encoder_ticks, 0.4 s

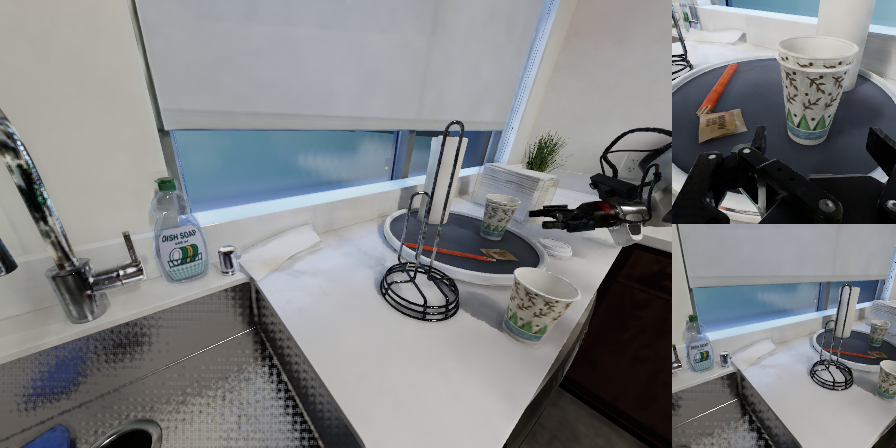R joints -38 42 -12 -90 80 89 45, 618 -296 96, 60 76 -26, 78 -62 -1, 84. Camera 233 509 352, 84 -36 -41, -38 -92 5
1619,2527,1910,1023,2954,3059,2562,84

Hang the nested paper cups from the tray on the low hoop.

1655,2543,1945,1030,2981,3122,2565,84
